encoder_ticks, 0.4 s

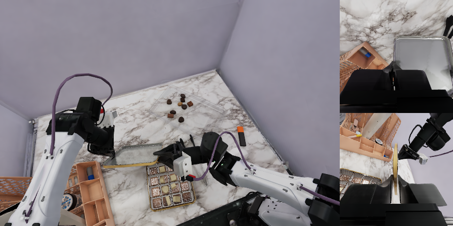R joints 29 81 35 42 -50 -43, 290 -18 210, 20 98 -4, 77 -13 63, 13. L joints -21 124 123 -81 9 -3, 379 138 161, 8 -19 -98, -31 -94 16, 2. Camera 125 -10 756, 50 -17 -85, -34 -94 -1
2377,2973,2441,2523,1482,1554,13,1810,3455,3450,1130,2153,2010,2

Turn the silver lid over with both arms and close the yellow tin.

2374,2977,2444,2527,1481,1556,0,1812,3460,3453,1126,2153,2009,0
